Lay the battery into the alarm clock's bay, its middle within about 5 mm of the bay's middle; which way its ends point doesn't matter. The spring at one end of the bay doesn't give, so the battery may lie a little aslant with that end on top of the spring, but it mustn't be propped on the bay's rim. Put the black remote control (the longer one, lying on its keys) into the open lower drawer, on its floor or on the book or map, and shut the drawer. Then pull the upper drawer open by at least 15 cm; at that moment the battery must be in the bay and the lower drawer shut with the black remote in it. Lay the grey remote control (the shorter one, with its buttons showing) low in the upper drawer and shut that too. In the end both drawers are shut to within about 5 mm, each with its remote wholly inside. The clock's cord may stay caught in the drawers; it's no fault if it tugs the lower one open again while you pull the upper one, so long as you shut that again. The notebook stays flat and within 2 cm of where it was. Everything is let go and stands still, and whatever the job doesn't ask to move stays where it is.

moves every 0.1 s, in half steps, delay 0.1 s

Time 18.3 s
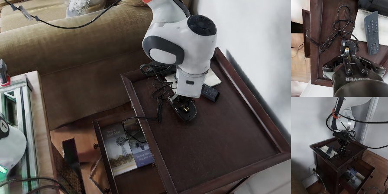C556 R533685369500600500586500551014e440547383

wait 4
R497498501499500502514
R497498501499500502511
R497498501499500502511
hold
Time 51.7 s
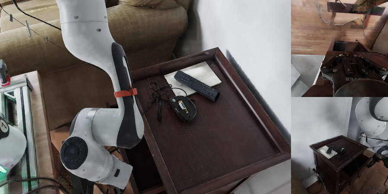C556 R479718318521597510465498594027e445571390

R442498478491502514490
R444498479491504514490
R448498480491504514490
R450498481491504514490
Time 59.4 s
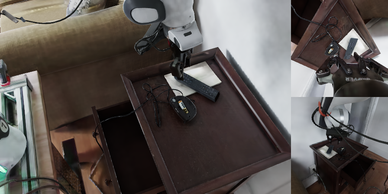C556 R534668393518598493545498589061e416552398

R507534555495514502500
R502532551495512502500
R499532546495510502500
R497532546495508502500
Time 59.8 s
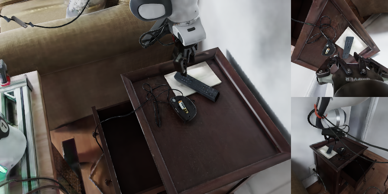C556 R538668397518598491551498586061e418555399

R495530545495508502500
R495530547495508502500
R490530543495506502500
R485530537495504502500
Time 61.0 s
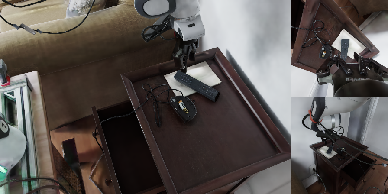C556 R538672403517598488555501583061e418561401

hold
R501494498
R501494498
R501494498
R500494500
R498496499
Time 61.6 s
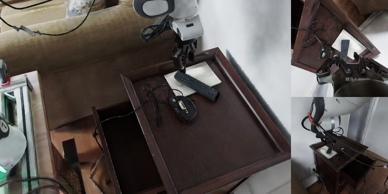C556 R538673403517598487555501583061e418563402

R497496501
R497498503
R497498503
R495498502
R495500502
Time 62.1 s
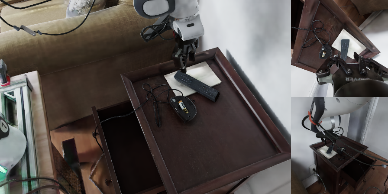C556 R538672403517598488556501583061e418562402

R496502501
R496502501
R496504499
R498504499
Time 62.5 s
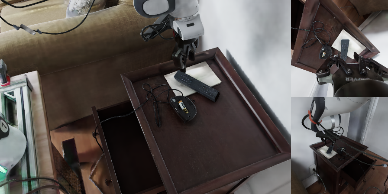C556 R538672403517598488556500583061e418562401

hold
hold
hold
hold
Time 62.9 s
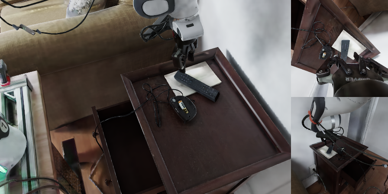C556 R537672403516598488556501583061e418562401

R510528497501498498500
R515554494
R520570492499496497500
R529572491498496495500
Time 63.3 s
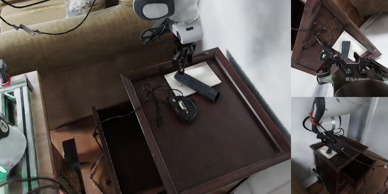C556 R537676403514598489555501584061e419562401

R535566491498496493500
R536560493496498492500
R534552493496498492500
R531540496494498492500
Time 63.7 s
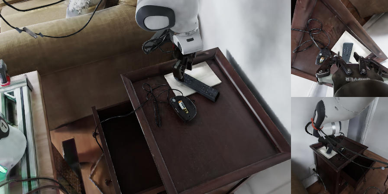C556 R538684401514599491554500584061e423565401

R529536495494498492500
R527534496494498492500
R527534494496500492500
R526536492496500492500
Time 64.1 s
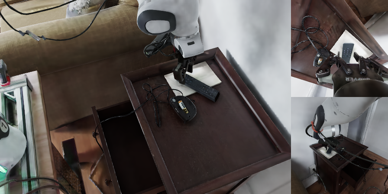C556 R539687401514599491554500584061e425568401

R526538492494500492500
R526536492494498492500
R523530493494498492500
R523524493494498492500
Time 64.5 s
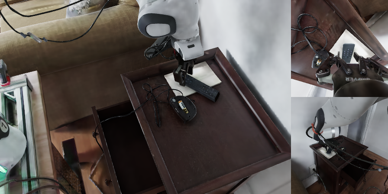C556 R539690401514599491554500584061e426569401

R522520493496500494500
R521518494496500494500
R521518494496500494500
R519516494496500494500
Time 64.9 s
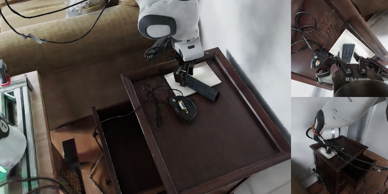C556 R540691401515598491554500584061e426571401

R513512494496500494500
R508506496
R505500498
R502494501
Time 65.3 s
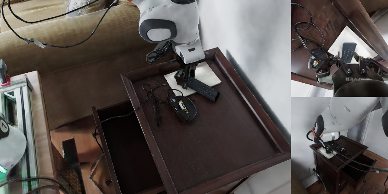C556 R542693400517598489553500585061e427574401

R499492502
R497492501
R493496502
R491498501
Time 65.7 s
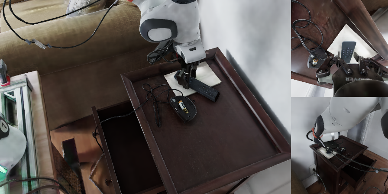C556 R543693400518598489553500585061e427575401

R491498501
R492498499
R492498497
R493498496
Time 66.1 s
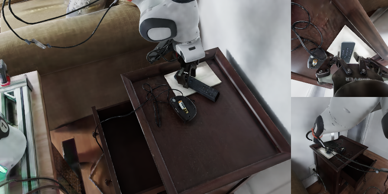C556 R543693401518598489553500585061e426575401

R495498496
R495498496
R496498499
R496498501
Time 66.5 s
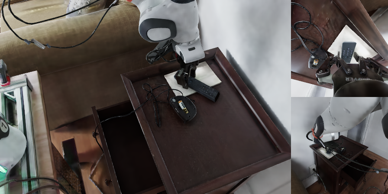C556 R542693400518598488554500584061e426575402

R497498503
R497498503
R497498501
hold
R497498501501500503460
R499498502501500503460
R499500502501500503460
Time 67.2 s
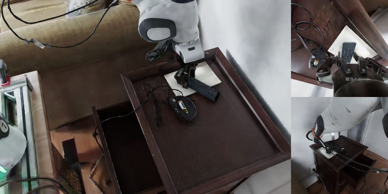C556 R542693400518598488554500584052e426574402

R500500500500498500460
R503500499500498500460
R503500499500498500460
R503500499500498500460
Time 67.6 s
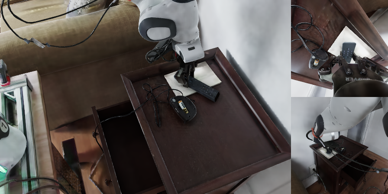C556 R542692401517598489554500584045e426574402

hold
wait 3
R501454498
R501406498
R481384475499484502490
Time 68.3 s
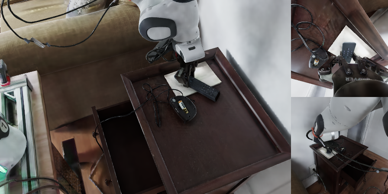C556 R542691400518598489553500585044e426572401

R459380454501470504490
R433414435502460507490
R420446424502456507490
R435470438501464504490
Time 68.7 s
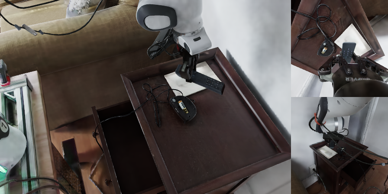C556 R540676393517598492540501592044e422561400

R440476441502462501490
R443478443503460499490
R456480455503466497490
R454476450505464498490
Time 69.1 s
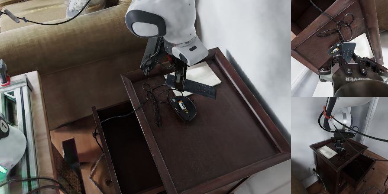C556 R530674382514599495521502598044e420550396

R455472447506460496490
R462474455506466496490
R457474452505468498490
R455474447505468498490
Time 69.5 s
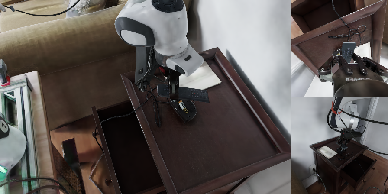C556 R523673374512599499501501600044e420542391

R455474440503468497490e499428441
R450474436503472497490
R446476435504476499490
R444476434504478501490
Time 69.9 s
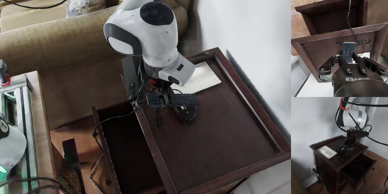C556 R513672365509600501484500599044e419534385

R461478449503484499490
R460480450500490500490
R454484448497492501490
R446486441495492502490
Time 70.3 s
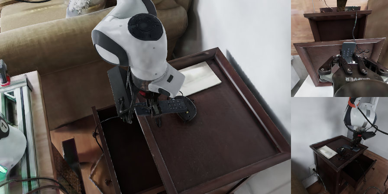C556 R504672358504600504475497597044e419527379

R460486450494496500490
R455486451492496499490
R452488448491498501490
R443490443491498501490
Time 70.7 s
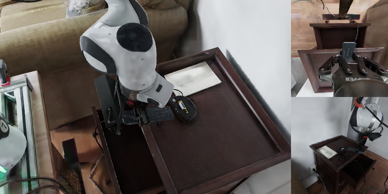C556 R493672351499600504471496596044e418524375

R460488450492500499490
R461488449492500499490
R459488446491498501490
R451490439491498501490
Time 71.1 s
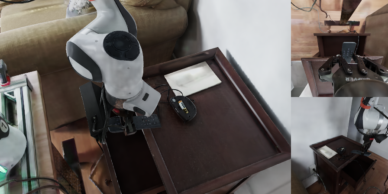C556 R483674345493600502470496595044e416521373

R465490448492500499490
R463490447492500499490
R462492445492498499490
R453492440491498501490
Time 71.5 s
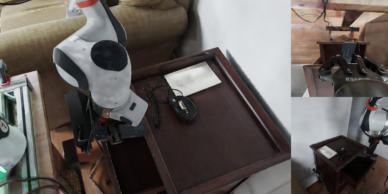C556 R472674338488599500468496595044e414519370

R469492447492500499490
R472502446490500503490
R473514442487498506490
R474522438486498510490
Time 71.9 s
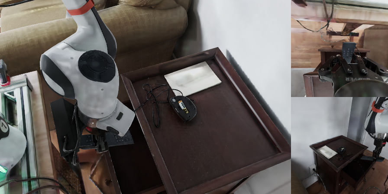C556 R462676333482598499467495594044e415518369

R510540451485500512490
R548552464482500515490
R579564478480502516490
R580556477481502513490
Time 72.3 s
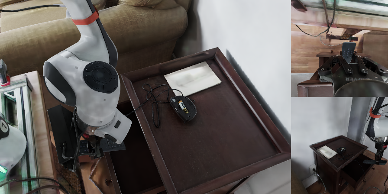C556 R458681331474596498465493594044e421522371

R582560477479502512490
R583564480477504511490
R591568487477504511490
R579558485480506508490
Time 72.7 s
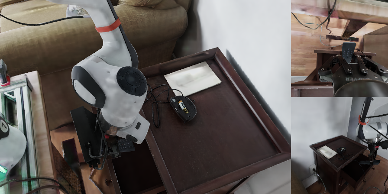C556 R467689333468594495464493593044e430533379

R585556487484506499490
R589554488489506490490
R598556498493508483490
R586546496493510483490
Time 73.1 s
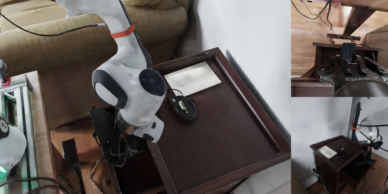C556 R476695335467594492463494593044e436543383

R583558492496508473490
R578570489500506462490
R561574483501504460490
R543570472500504462490
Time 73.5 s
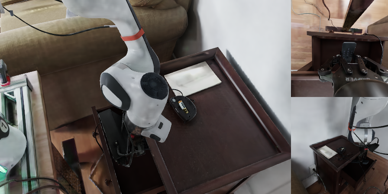C556 R485703340478598498465495593044e440547383

R531562466499504466490
R525558464500504468490
R523554463500504470490
R523554463497504472490
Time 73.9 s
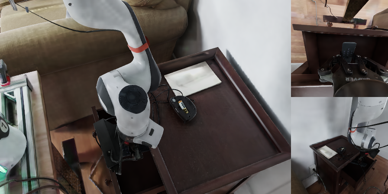C556 R487711340494600504465494593044e445551382

R521542463494504479490
R517542462492504480490
R516540465494504481490
R515540467496504482490
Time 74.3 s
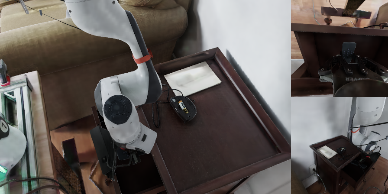C556 R488715340505600507465495594044e447555383

R514532467494504487490
R513530468493502489490
R512530470494502487490
R512532470494502485490
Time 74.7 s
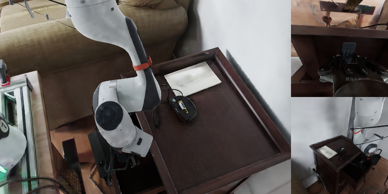C556 R488718340511599509465495594044e447559384

R511532468494504485490
R510528465494502487490
R512520464492502491490
R515514463492502493490
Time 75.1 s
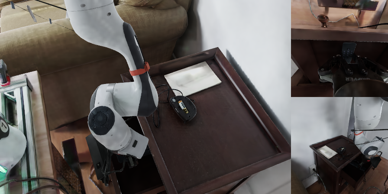C556 R487722340516598511465495594044e447562386

R517510463491502495490
R518508466491504495490
R516506465491504495490
R512508470492502497490
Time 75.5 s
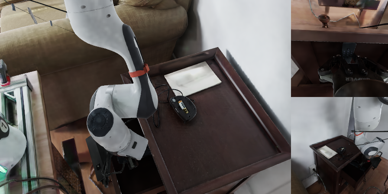C556 R488722339518598510466496594044e447563387

R507508479494500498490
R503506491
R501504498
hold
